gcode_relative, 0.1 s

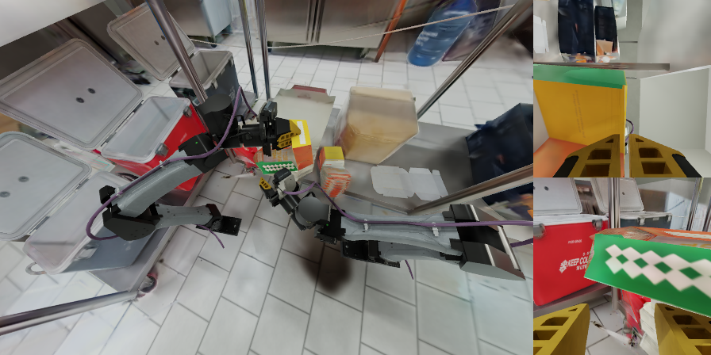R 138 82 292, 71 71 4, 71 -71 2, 43. L 196 14 431, 20 -98 -2, 2 -2 100, 2. Camera -84 9 716, 45 17 -88, 18 -98 -10

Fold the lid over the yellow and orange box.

T1 G91 G1 X-1.6 Y2.2 Z4.9 A0.4 B-0.3 C-0.9 S37.7
T2 G91 G1 X0.0 Y0.6 Z0.6 A0.2 B0.1 C0.5 S0.0
